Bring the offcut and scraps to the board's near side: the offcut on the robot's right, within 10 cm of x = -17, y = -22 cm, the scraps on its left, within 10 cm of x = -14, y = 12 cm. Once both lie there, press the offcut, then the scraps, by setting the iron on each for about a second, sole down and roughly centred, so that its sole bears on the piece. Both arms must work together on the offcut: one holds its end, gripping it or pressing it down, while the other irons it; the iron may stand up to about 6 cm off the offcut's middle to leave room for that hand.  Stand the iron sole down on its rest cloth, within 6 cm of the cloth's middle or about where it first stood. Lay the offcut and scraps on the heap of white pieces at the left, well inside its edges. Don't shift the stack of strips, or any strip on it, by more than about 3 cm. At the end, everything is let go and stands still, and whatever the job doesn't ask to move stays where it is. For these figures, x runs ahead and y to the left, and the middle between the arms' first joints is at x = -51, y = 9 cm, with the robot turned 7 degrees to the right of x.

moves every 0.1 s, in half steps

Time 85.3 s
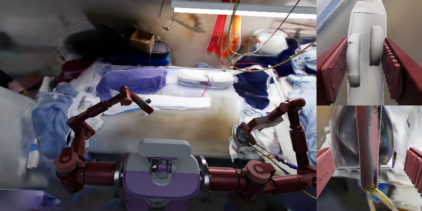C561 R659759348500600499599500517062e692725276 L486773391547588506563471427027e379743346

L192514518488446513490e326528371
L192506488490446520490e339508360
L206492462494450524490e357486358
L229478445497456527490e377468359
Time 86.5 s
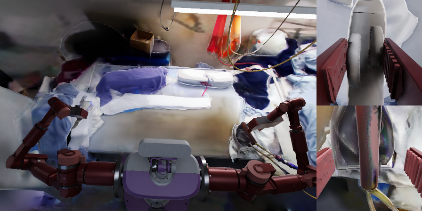C561 R659759348500600499599500517062e692725276 L379763371504598520598500482027e329732293

hold
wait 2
L501520502e498504490
L501564504e499510468
L500598500e497512450
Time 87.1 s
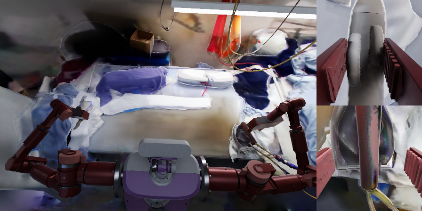C561 R659759348500600499599500517062e692725276 L380771372504598521598500483027e328733290

L499584492e497508456
L499540492e499502479
L499508498
hold
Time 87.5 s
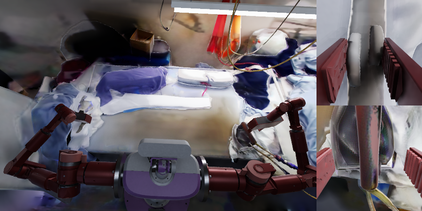C561 R659759348500600499599500517062e692725276 L380779371504598520598499482027e328734286

hold
hold
hold
L500500500500500500523
L500500500500500500523
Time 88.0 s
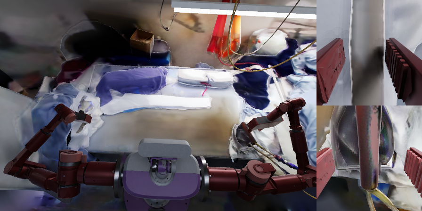C561 R659759348500600499599500517062e692725276 L380779371504598520598499482042e328734286

L500500500500500500515
hold
hold
hold
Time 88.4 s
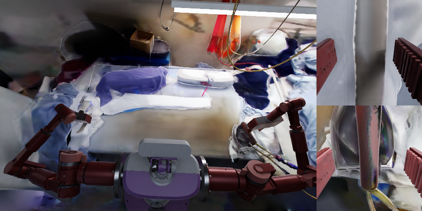C561 R659759348500600499599500517062e692725276 L380779371504598520598499482050e328734286

L500460500500500500520
L500420500500500500520
L501404504502500499528
L501404504502500499522
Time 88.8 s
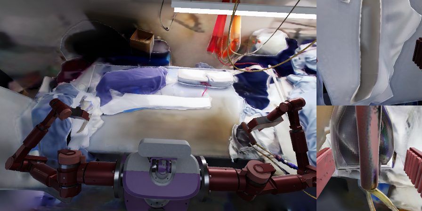C561 R659759348500600499599500517062e692725276 L380764371504598519598500482089e328733292

L501444502502500499506
L501482502
L500500500
hold
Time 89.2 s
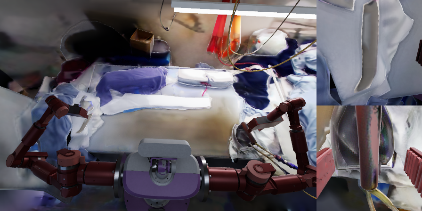C561 R659759348500600499599500517062e692725276 L379758372504598521598500482092e329732295

hold
hold
hold
hold
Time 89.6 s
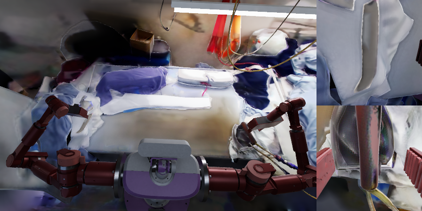C561 R659759348500600499599500517062e692725276 L379758372504598521598499482092e329732295

hold
hold
hold
hold
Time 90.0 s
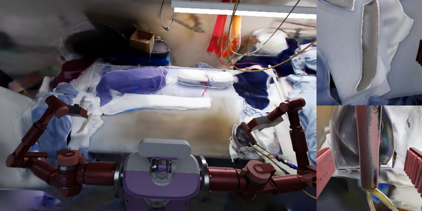C561 R659759348500600499599500517062e692725276 L379758372504598521598499482092e329732295

hold
hold
hold
hold
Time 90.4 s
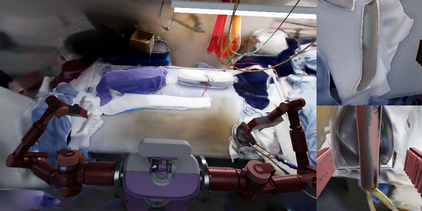C561 R659759348500600499599500517062e692725276 L379758372504598521598499482092e329732295

done
